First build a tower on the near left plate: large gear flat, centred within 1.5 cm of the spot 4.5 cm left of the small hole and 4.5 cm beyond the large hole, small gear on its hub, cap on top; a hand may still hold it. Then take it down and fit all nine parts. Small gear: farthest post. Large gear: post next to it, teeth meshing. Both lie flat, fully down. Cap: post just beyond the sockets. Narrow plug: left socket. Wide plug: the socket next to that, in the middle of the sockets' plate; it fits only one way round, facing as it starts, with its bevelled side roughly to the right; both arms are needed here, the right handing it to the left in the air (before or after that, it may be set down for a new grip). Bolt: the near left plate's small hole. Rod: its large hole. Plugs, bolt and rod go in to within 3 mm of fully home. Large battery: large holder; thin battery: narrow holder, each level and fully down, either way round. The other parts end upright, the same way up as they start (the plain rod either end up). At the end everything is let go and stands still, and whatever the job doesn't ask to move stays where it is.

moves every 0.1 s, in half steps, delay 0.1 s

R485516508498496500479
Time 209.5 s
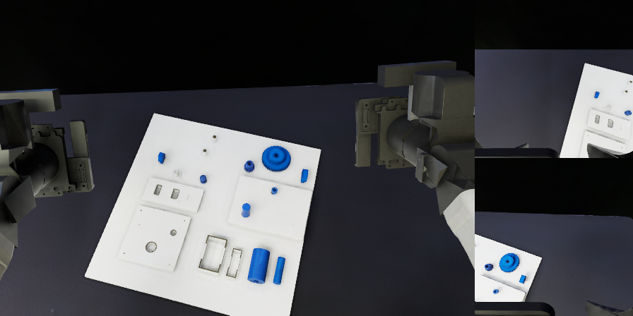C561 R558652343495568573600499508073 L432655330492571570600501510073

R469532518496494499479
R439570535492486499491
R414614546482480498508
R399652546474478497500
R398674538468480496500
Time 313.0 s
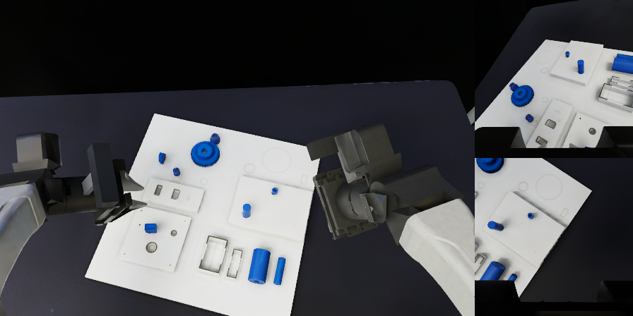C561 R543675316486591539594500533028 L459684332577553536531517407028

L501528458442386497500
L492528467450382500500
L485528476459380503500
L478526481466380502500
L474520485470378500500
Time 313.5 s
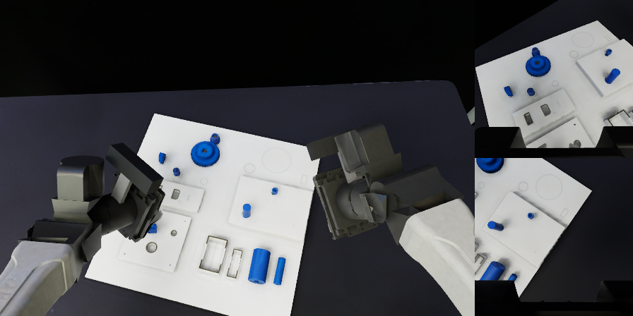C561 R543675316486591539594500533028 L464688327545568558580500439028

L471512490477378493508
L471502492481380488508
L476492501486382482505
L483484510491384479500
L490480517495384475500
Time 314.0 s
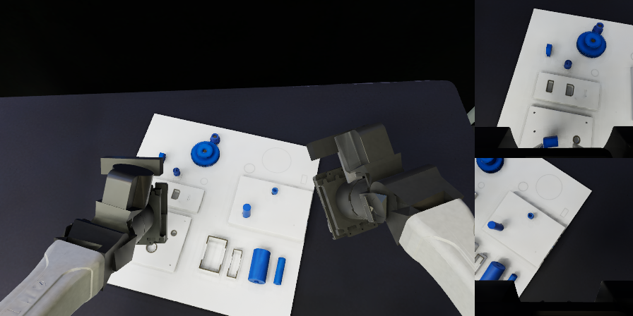C561 R543675316486591539594500533028 L461693323503580560600495502037

L494478517497386475500
L498480516499388476500
L504480519501388478500
L506480519501388478500
L509480521503388478500
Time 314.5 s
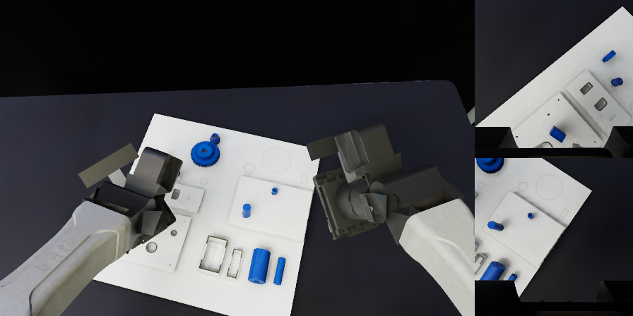C561 R543675316486591539594500533028 L460692321472587540577495564037

L511482522504390480500
L513484522504392480500
L513494522506404483500
L514506520506414485500
L514518514506440485500
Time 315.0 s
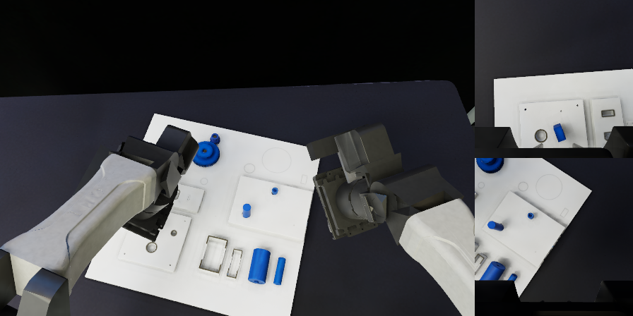C561 R543675316486591539594500533028 L461692322458590513525498597037

L511526509506460487500
L508516503503476490500
L502510498501484492500
L499508494497488494500
L499506492497490494500
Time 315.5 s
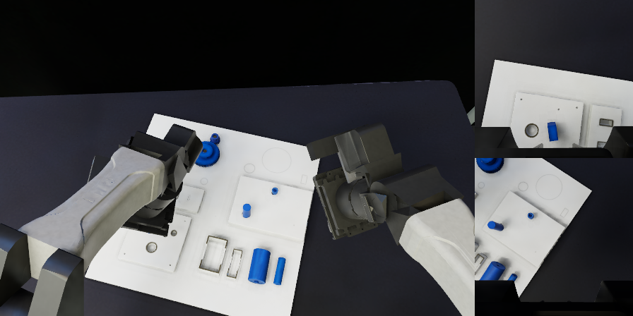C561 R543675316486591539594500533028 L462694324459591509508493600037

L499506492497492494500
L499504492497492494500
L499504492497494496500
L499504492496496498500
L499504492
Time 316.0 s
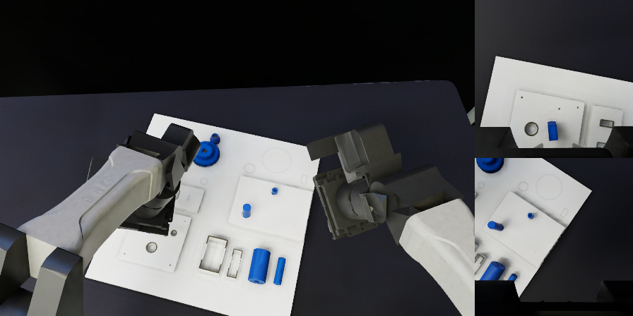C561 R543675316486591539594500533028 L463695324461592508504494600037

L497502494
L497502496
L498502498
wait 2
L486512496496498501500
L474524495494498503500
L474530495490498503500
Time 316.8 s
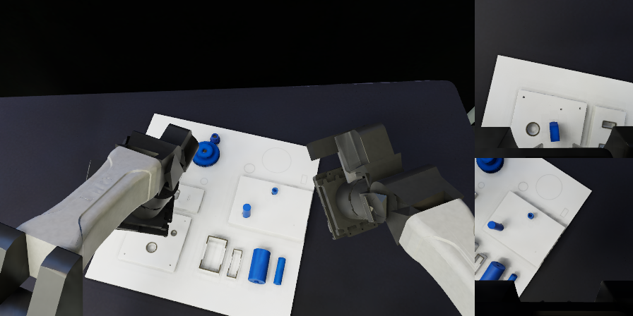C561 R543675316486591539594500533028 L461696323461592505502495600037

L480530497490498503500
L494518503
L499508504
L503500506
L503500506
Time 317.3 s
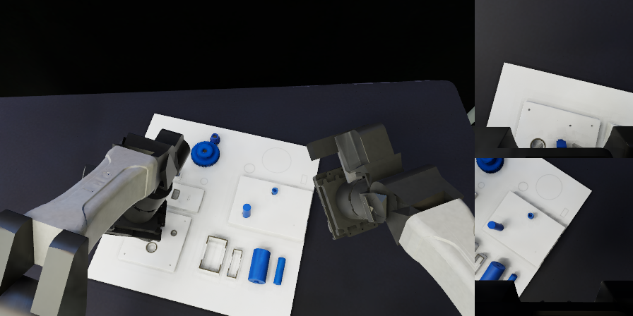C561 R543675316486591539594500533028 L458700322459591498499501600037

L503500506
L503500506
L501500504
hold
hold
hold
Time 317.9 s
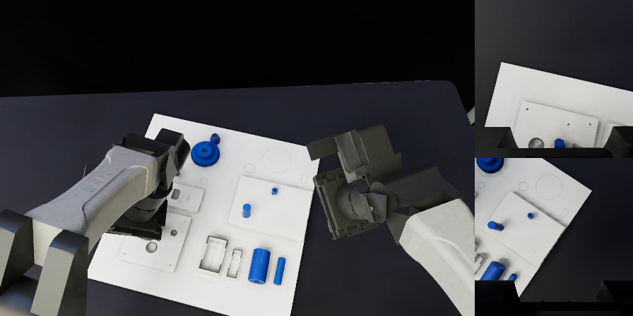C561 R543675316486591539594500533028 L458700322460592499500501600037

L502498500502500500464
L500498500502500500464
L500498500500500500480
L500498498500500500491
L500498498500500500491
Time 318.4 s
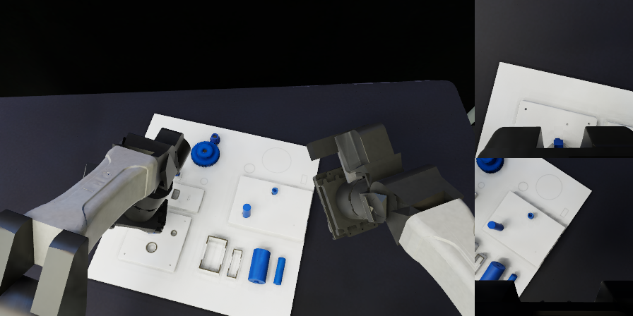C561 R543675316486591539594500533028 L458700323460592500501500600009

L500498498500500500491
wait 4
L503486510506500499491
L505474521511500495491
L505452521510502497491
L506430519510504497491
L514426536513528496491
L520432553517554496491
L521450553512580498491
L521464553510596501491
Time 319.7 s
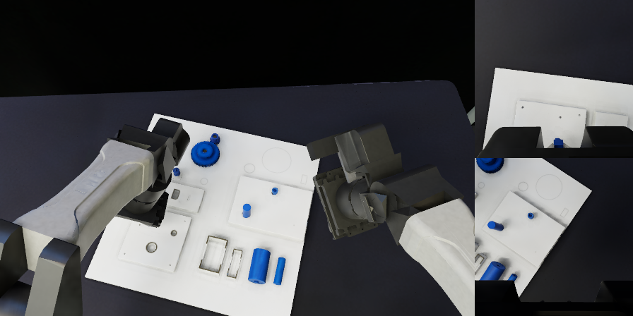C561 R543675316486591539594500533028 L460695325462592506515499599009

L518470547505606507491
L516474536503610508491
L515480528499612510491
L516484520497614510491
L518486520497614512491
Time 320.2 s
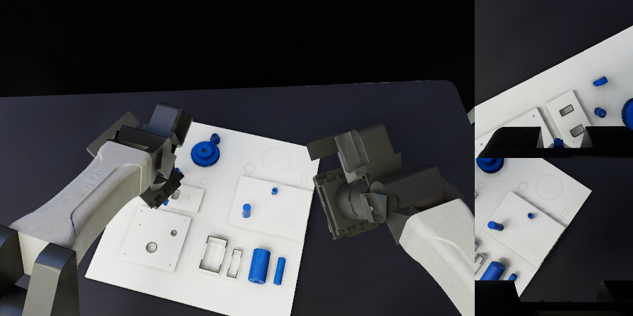C561 R543675316486591539594500533028 L464694336473591530565494576009

L515488522499614510491
L515490524499612510491
L515494526499612510491
L517504526499602508491
L518514531501590506491
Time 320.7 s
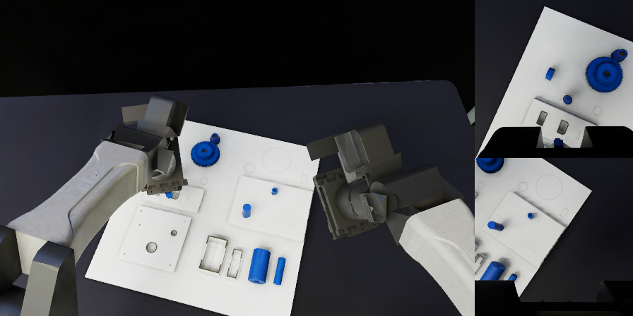C561 R543675316486591539594500533028 L467693340494591540598499518009

L515524528502564502491
L511526526504540501491
L507516521504522501491
L503512510500512500491
L499510506
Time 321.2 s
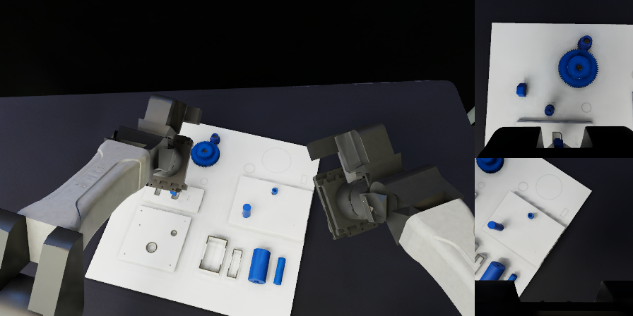C561 R543675316486591539594500533028 L470697343509591540598500479009

L499506506
L499506508
L499506508
L499504508
L501498508
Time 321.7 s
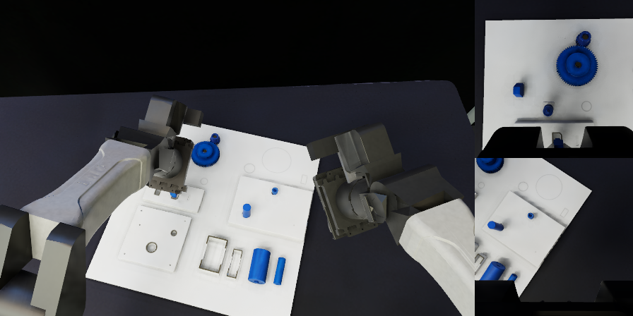C561 R543675316486591539594500533028 L469699343510592538597499477009

L501494508
L503492508
L503492508
L503492508
L501494506
L501496504
hold
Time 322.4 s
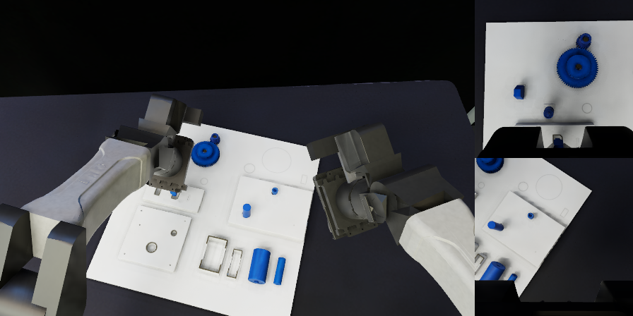C561 R543675316486591539594500533028 L470699344510592539597499477009

hold
hold
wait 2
L500506498502498500491
L501510496504498499491
L499512494
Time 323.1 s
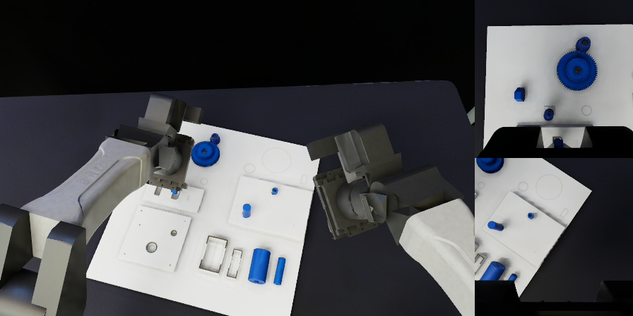C561 R543675316486591539594500533028 L470698346511591541597499477009

L497516479
L493516475494498501491
L493516475494498501491
L495516477494498501491
L495514477494498501491
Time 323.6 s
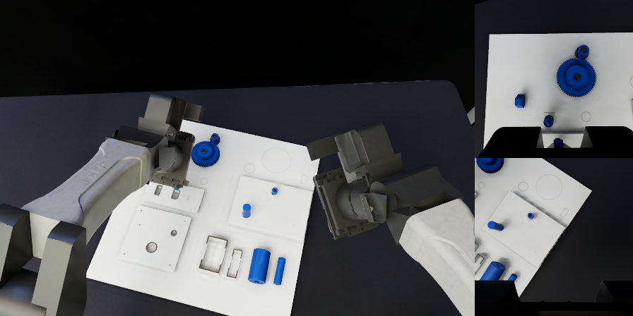C561 R543675316486591539594500533028 L470698347511590543597499477009

L496508481
L497502490
L499496494
L500494498
L500494498
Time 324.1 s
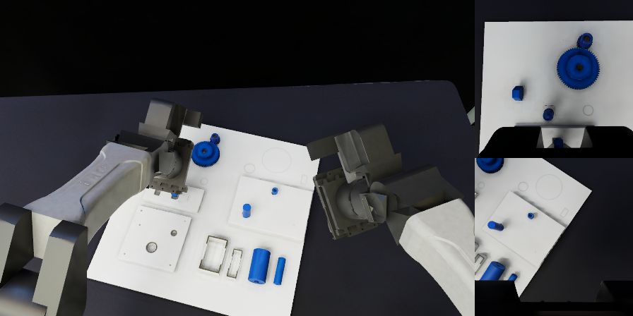C561 R543675316486591539594500533028 L470700344510591540597499477009

L500494498
L500494498
L500494500
L500494502
L500494502
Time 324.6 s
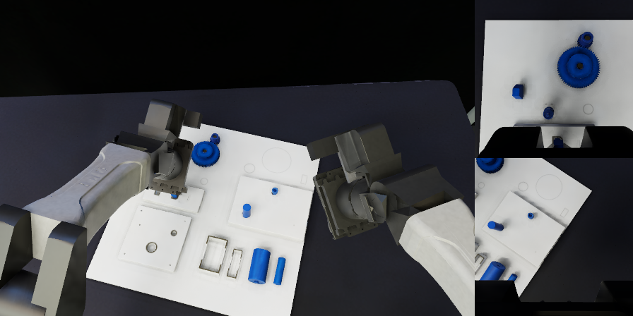C561 R543675316486591539594500533028 L470700344510591540597499478009

L500496502
L502496502
hold
hold
L500498502502502502491
L498496502
L498496502
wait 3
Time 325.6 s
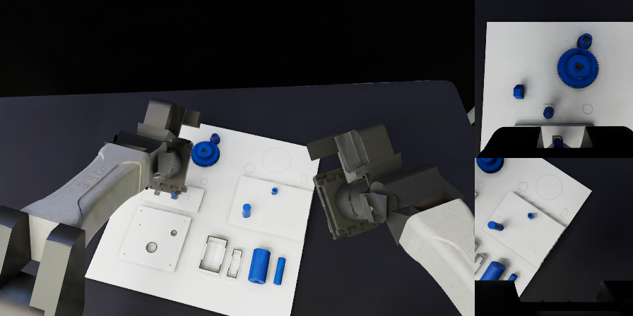C561 R543675316486591539594500533028 L470700344510591541597499478009

hold
L498500502500504502491
hold
hold
hold
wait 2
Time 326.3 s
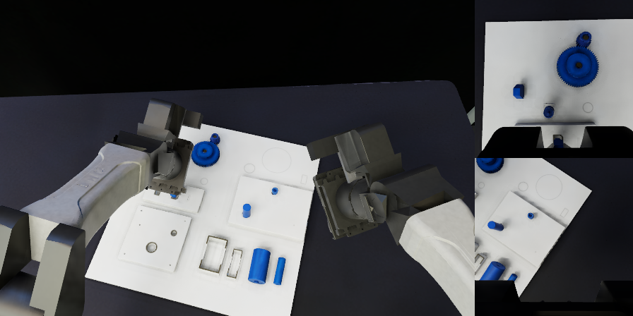C561 R543675316486591539594500533028 L469700344510591540597500476009

L502500502502498498491
L501500504504498497491
L502500502
hold
L499504494
L499504494
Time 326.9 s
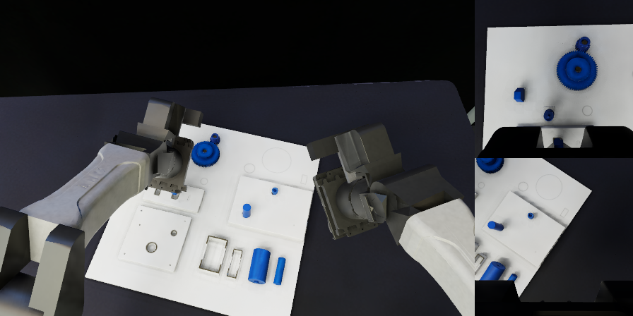C561 R543675316486591539594500533028 L470699345511590542597500476009

L499504496
hold
hold
hold
hold
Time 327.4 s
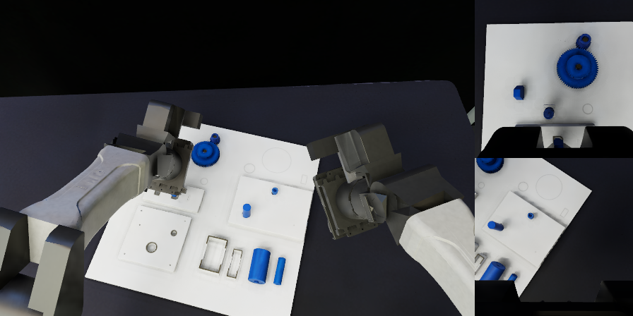C561 R543675316486591539594500533028 L469700344511590542597500476009

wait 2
L498508498498500502491
L499516496496502501491
L498516498
L498514498
L498514498
L498514498
L498514498
L498514498
L498514498
L498514498
L498514498
L498514498
L500512498
L500508498
hold
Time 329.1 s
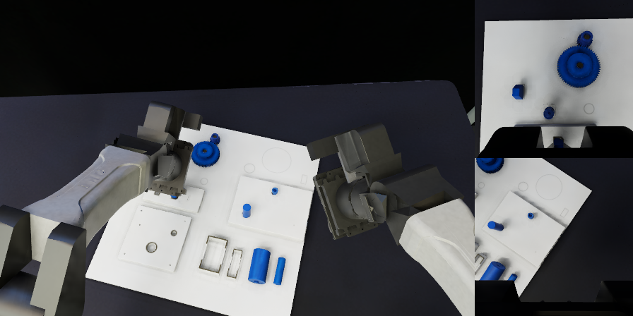C561 R543675316486591539594500533028 L469701344510591541597500476009

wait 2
L500504500
L500508502
L500512502
L500514500
L500510500
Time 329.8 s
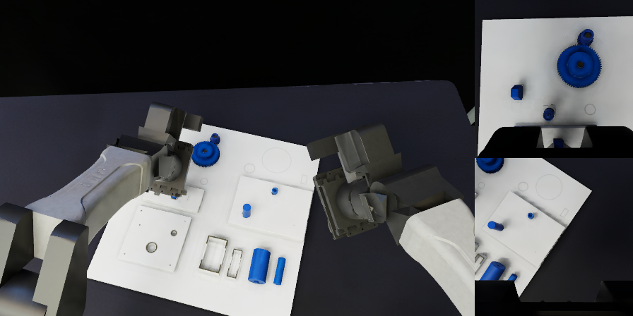C561 R543675316486591539594500533028 L469702344510591541597500476009

L500504500
hold
hold
L500500500500500500518
L500498500500500500518
L502478512506500499516
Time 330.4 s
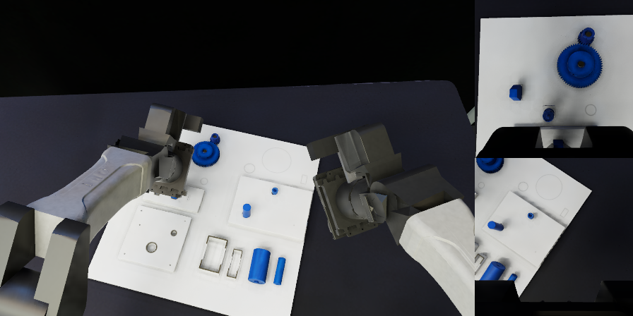C561 R543675316486591539594500534028 L469703344511591541597500476010

L505460523512500498500
L505438521512500498500
L506416519510500497500
L503384527512500498500
L501356542517500496500
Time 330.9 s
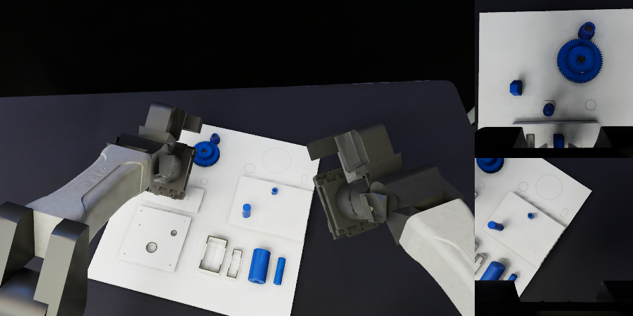C561 R543675316486591539594500534028 L469701342509592537597500476026

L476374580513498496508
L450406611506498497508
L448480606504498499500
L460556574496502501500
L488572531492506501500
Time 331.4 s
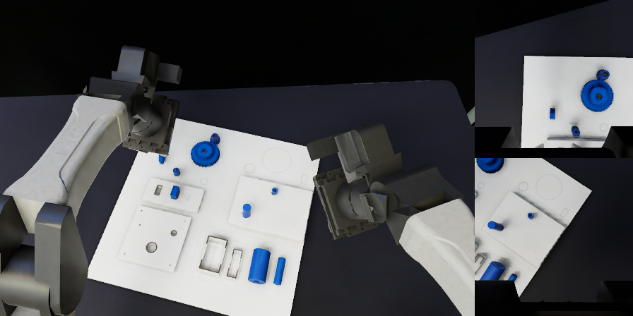C561 R543675316486591539594500534028 L460689357508592538598499480035

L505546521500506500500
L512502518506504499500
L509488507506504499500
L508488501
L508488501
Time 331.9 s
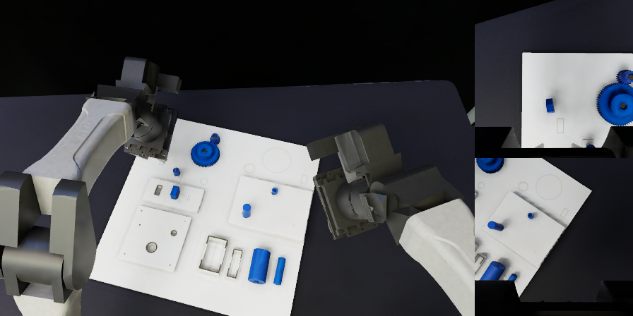C561 R543675316486591539594500534028 L459699360509593535598499478035

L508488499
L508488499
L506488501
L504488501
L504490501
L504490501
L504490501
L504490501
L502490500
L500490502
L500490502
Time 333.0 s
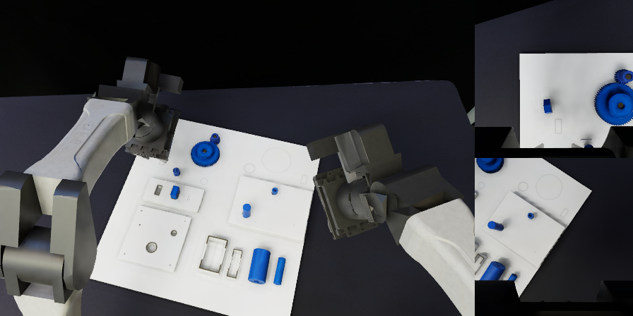C561 R543675316486591539594500534028 L459699360509593535597499477035

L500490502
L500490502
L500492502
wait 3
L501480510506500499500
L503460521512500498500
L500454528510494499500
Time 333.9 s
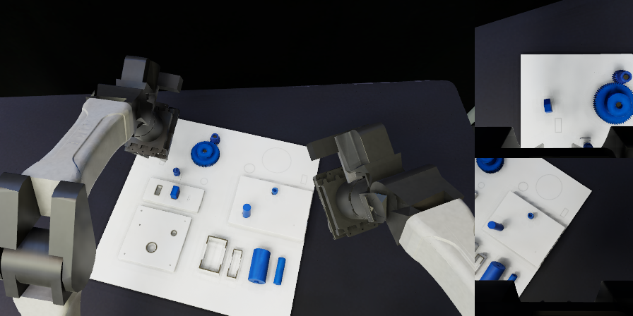C561 R543675316486591539594500534028 L459697360509593536597499477035

L500454534506488499500
L496482550502474500500
L490520559496464501500
L489560543490468503500
L486588518485476504500
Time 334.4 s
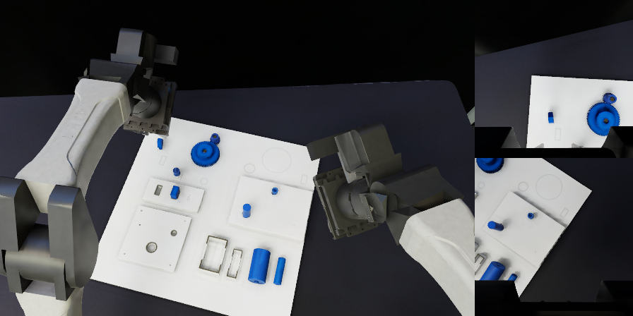C561 R543675316486591539594500534028 L461687368508590542599498485034

L487574506487484504500
L487552506494488503500
L489544507494492503500
L488546502493492505500
L488546500491492505500
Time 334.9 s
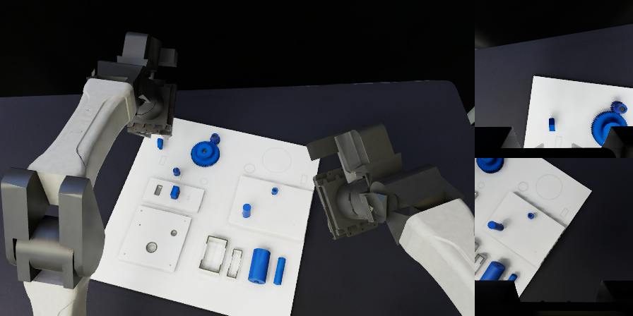C561 R543675316486591539594500534028 L460691369506591540599497490034

L488546498491492505500
L490542499492494503500
L494530499494496503500
L496514501
L496502501
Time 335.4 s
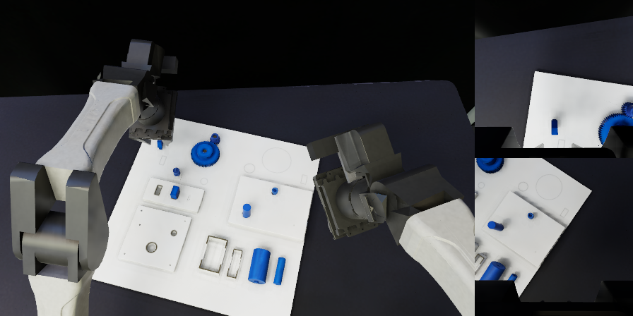C561 R543675316486591539594500534028 L459697369504593537600499493034

L498496504
L500494502
L500494502
L500494502
L500496502
L500496502
L500496502
L500496502
L500496502
L498506514504500499500
L499516526506498499500
L499526526506496499500
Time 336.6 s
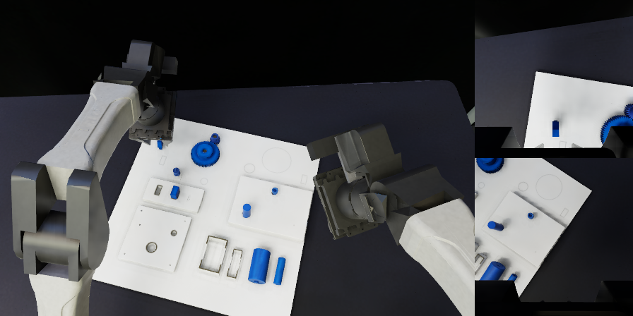C561 R543675316486591539594500534028 L459697370503593538600499493034

L500536518504496499500
L499530506
L497524494
L496526485492498501500
L496526485492498501500
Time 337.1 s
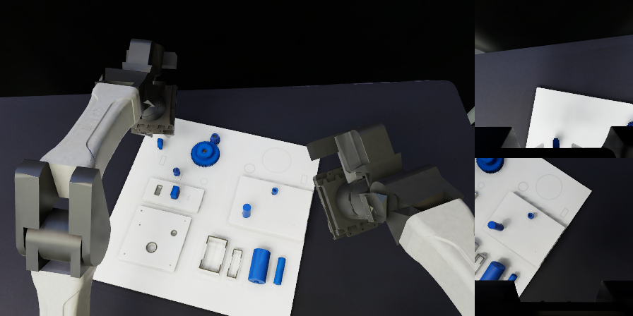C561 R543675316486591539594500534028 L460699375504590543600499495034

L496526485494498501500
L496524485494500501500
L497518490
L499508496
hold
hold
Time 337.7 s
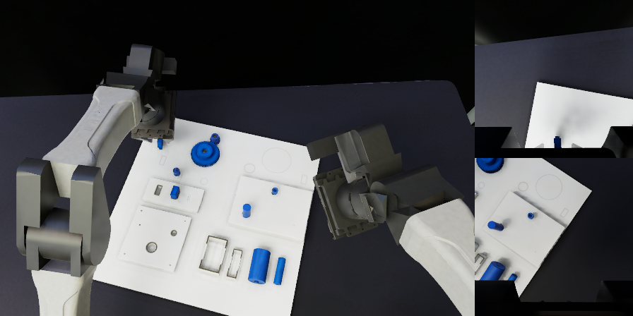C561 R543675316486591539594500534028 L459702373503591541600499495034

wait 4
L500500500500500500466
L500498500500500500466
L500498500500500500482
L500500500500500500494
L500498500500500500494
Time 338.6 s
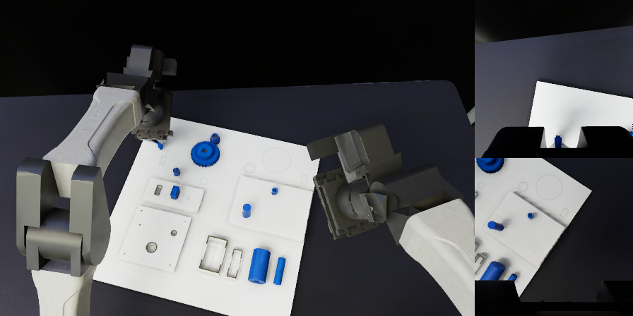C561 R543675316486591539594500534028 L459702373503591541600499495006

L500500500500500500494
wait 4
L501476510506500499494
L503454521512500498494
L504434517512500498494
L502412514512500498494
L504402480512508498494
L508398453514514498494
L511416401510524499494
L518438375510530499494
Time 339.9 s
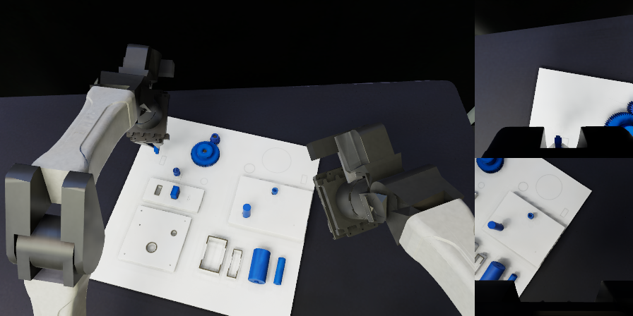C561 R543675316486591539594500534028 L458696366503592538600500493006

L520476388506530499494
L525504410504528497494
L524516453505520495494
L519516474505514495494
L520492499509510495494
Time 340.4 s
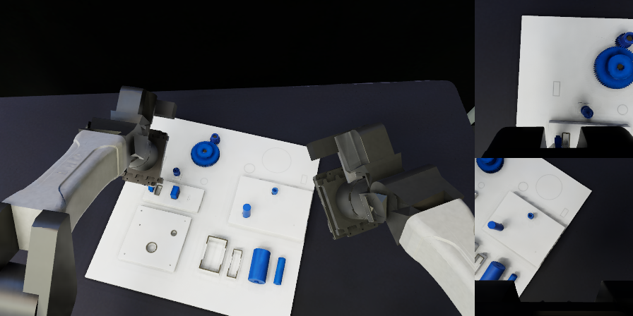C561 R543675316486591539594500534028 L458699346506593537598501482007

L520484501509510495494
L518482498507508495494
L518484498505508495494
L520484499505508495494
L520482501505508495494
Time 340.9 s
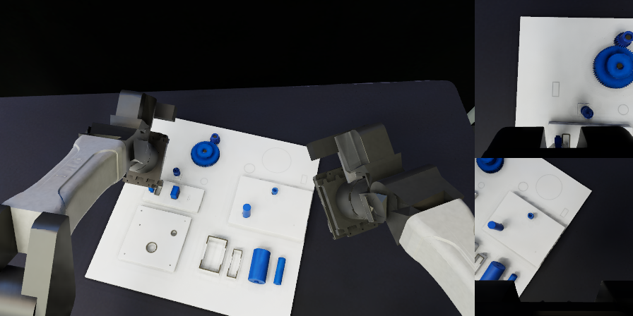C561 R543675316486591539594500534028 L458700346506592538598501481007

L518484498505506495494
L514484500504504497494
L508484501
L501486504
L497490506
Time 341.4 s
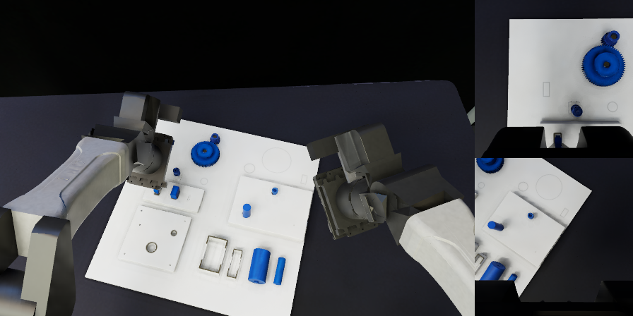C561 R543675316486591539594500534028 L460699345509592539597499477007

L496494503
L496496503
L496498503
L498498504
L498498504
L498496504
L498498504
L498498504
L500498502
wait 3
L498502502
L496508501
L496508499
